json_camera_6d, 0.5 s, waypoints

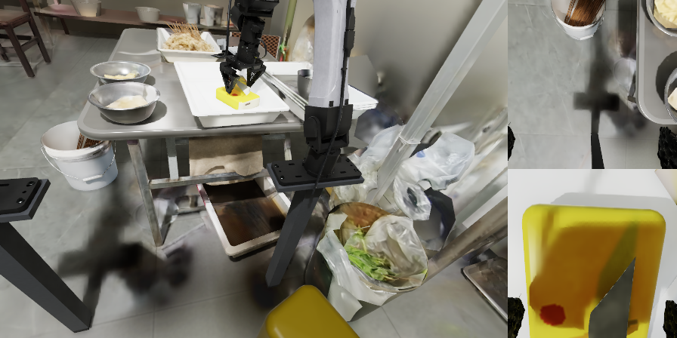R -46 -266 746, -26 65 71, 66 -42 62, 94. L -531 -344 343, -23 39 89, 95 -10 29, 94. Camera 342, 13 -75 -64
{"right": {"position": [-0.046, -0.266, 0.746], "rotation": [-0.703, -0.634, 0.323, 0.663, -0.419, 0.620], "gripper": 0.094}, "left": {"position": [-0.531, -0.344, 0.343], "rotation": [-0.197, -0.918, 0.344, 0.953, -0.097, 0.288], "gripper": 0.094}}

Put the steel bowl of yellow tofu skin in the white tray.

{"right": {"position": [-0.058, -0.325, 0.702], "rotation": [-0.778, -0.610, 0.153, 0.557, -0.556, 0.616], "gripper": 0.094}, "left": {"position": [-0.531, -0.344, 0.343], "rotation": [-0.198, -0.918, 0.345, 0.953, -0.097, 0.288], "gripper": 0.094}}
